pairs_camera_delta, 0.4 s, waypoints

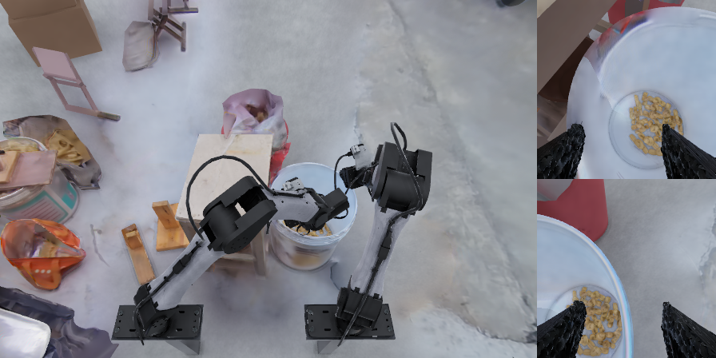R 273 -23 1107, -27 -15 95, 94 -26 23, 56. L 72 85 1024, -26 -11 96, 90 -38 21, 57. Camera 1296, -1 -57 -82

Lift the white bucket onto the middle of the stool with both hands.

R: position x=-1 y=-6 z=+4 rotation rx=+1.2 ry=-0.9 rz=-0.5 grip=-1 | L: position x=-3 y=+1 z=+3 rotation rx=+2.2 ry=-1.0 rz=+0.4 grip=-1
